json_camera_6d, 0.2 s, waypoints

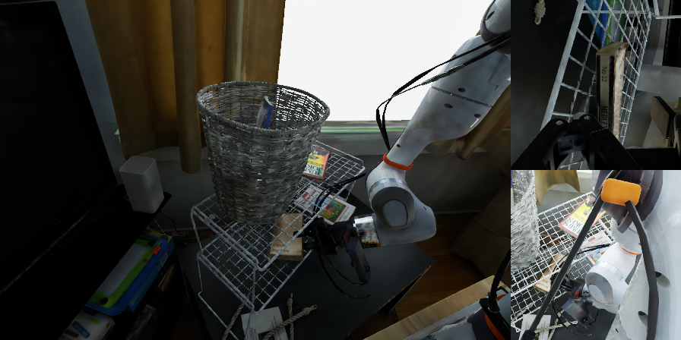R 136 216 752, -87 26 41, -44 -77 -46, 55. Camera 869, 6 -79 -61
{"arm": {"position": [0.136, 0.216, 0.752], "rotation": [-0.202, 0.584, -0.787, -0.444, -0.770, -0.457], "gripper": 0.055}}

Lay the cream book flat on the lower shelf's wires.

{"arm": {"position": [0.132, 0.213, 0.749], "rotation": [-0.202, 0.588, -0.783, -0.436, -0.770, -0.466], "gripper": 0.088}}
